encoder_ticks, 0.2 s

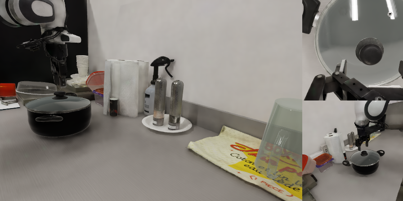R joints 13 12 3 -127 -4 141 27, 532 160 177, 2 0 -100, 11 99 1, 83. Camera 264 -620 329, 68 68 -25, 72 -70 5
2197,2190,2088,602,2005,3651,2359,83

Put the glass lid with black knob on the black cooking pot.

2195,2149,2093,630,2019,3569,2344,83
